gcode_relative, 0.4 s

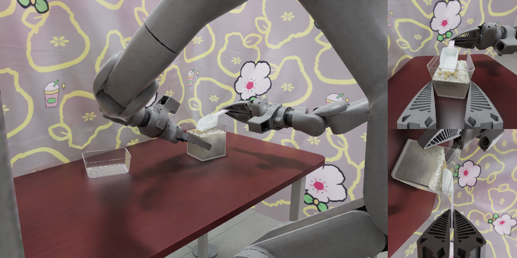R 453 -313 148, 100 3 -4, 4 25 97, 6. L 472 -172 53, -8 -86 -50, -100 9 0, 106. Camera -353 692 438, 67 -69 -27, -72 -70 0

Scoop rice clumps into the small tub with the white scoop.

T1 G91 G1 X1.6 Y8.6 Z-4.1 A1.5 B-0.4 C0.0 S0.0
T2 G91 G1 X0.0 Y0.0 Z0.0 A0.0 B0.0 C0.0 S65.3
